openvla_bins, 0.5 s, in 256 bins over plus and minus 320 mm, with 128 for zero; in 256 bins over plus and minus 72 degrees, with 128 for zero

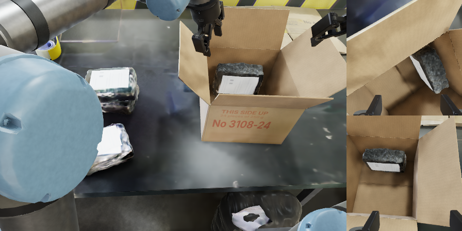R 375 -173 598, -3 19 98, 100 -3 4, 87. L 119 -213 753, 28 44 85, 47 -84 28, 76. Camera 761, 3 -64 -77

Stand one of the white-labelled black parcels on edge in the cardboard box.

128 128 128 128 128 128 254 95 147 87 141 146 156 222
